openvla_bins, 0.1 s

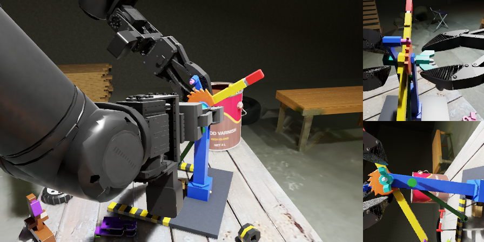R 35 -21 553, 32 -15 94, -95 -3 32, 59. L 54 -53 616, 70 71 -2, -61 61 50, 20. Camera 467, 0 -91 -41

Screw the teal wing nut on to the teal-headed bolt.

128 127 128 125 133 115 164 128 128 128 128 128 128 0
